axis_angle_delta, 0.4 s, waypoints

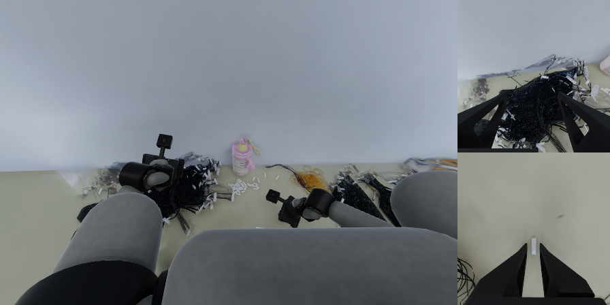R 328 -163 17, 14 20 -97, 83 -56 0, 22. L 462 290 200, 74 12 -66, -3 -98 -21, 89. Base. Camera 63 62 678, 69 -1 -72, -1 -100 0

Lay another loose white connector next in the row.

right position: 0.1 0.5 1.8; rotation: 0.84 0.54 -0.07 0.9; gripper: 4.7
left position: 0.0 0.0 0.0
base: 0.0 0.0 0.0
